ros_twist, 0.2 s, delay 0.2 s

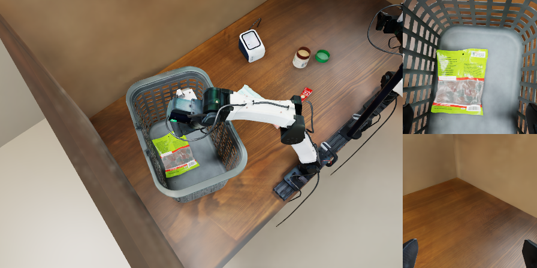R 209 -432 243, 74 -65 -18, -66 -75 0, 95. L 352 546 272, 51 -2 -86, -21 -97 -11, 93. Camera -71 844 1190, 35 -30 -89, -65 -76 0

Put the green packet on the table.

right_twist: {linear: {x: 0.000, y: 0.000, z: 0.000}, angular: {x: 0.00, y: 0.00, z: 0.00}}
right_gripper: {position: 0.095}
left_twist: {linear: {x: -0.005, y: 0.000, z: -0.080}, angular: {x: -0.17, y: 0.14, z: -0.02}}
left_gripper: {position: 0.094}
